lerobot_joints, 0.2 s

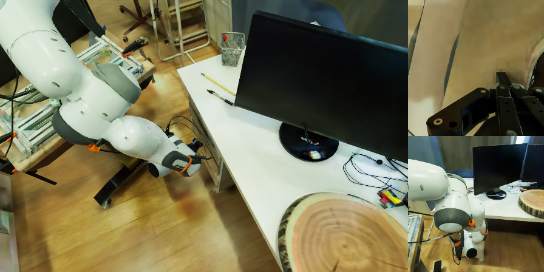R joints -8 99 20 -86 83 148 -94, 263 -360 -304, 79 -1 -61, 61 2 79, 0. Camera -67 -695 733, 33 31 -89, 67 -74 -1
{"j1.pos": -7.7, "j2.pos": 98.8, "j3.pos": 20.0, "j4.pos": -86.3, "j5.pos": 82.5, "j6.pos": 147.5, "j7.pos": -94.1, "grip.pos": 0}

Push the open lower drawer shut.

{"j1.pos": -5.0, "j2.pos": 97.9, "j3.pos": 19.0, "j4.pos": -85.9, "j5.pos": 84.5, "j6.pos": 146.2, "j7.pos": -91.9, "grip.pos": 0}
